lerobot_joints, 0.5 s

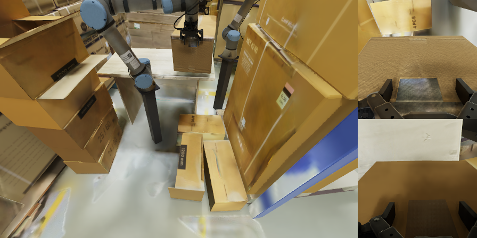R joints -29 -64 -112 -88 107 107, 206 -216 335, -21 21 -95, -71 -70 0, 88. L joints -203 -66 -111 -85 106 -248, -192 179 332, 21 -21 -95, 71 70 0, 88. Camera -1054 850 745, 58 -37 -72, -56 -83 -2
{"right_j1.pos": -28.5, "right_j2.pos": -64.5, "right_j3.pos": -112.0, "right_j4.pos": -88.4, "right_j5.pos": 106.8, "right_j6.pos": 106.6, "right_grip.pos": 100, "left_j1.pos": -203.2, "left_j2.pos": -66.4, "left_j3.pos": -111.3, "left_j4.pos": -85.4, "left_j5.pos": 106.2, "left_j6.pos": -248.0, "left_grip.pos": 100}

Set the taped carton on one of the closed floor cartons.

{"right_j1.pos": -3.4, "right_j2.pos": -65.0, "right_j3.pos": -113.6, "right_j4.pos": -80.2, "right_j5.pos": 104.0, "right_j6.pos": 128.7, "right_grip.pos": 100, "left_j1.pos": -227.2, "left_j2.pos": -79.0, "left_j3.pos": -101.0, "left_j4.pos": -91.9, "left_j5.pos": 107.9, "left_j6.pos": -276.8, "left_grip.pos": 100}
